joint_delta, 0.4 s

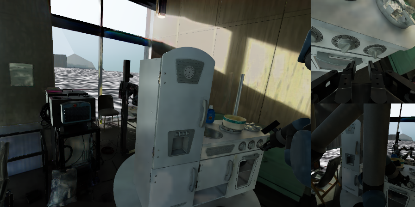R joints -251 -43 131 -222 -71 -58, 382 -459 416, 52 -51 -68, -24 -85 46, 26. Camera 143 510 780, 78 -59 -21, -59 -80 8

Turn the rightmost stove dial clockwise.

R478511472489505458501
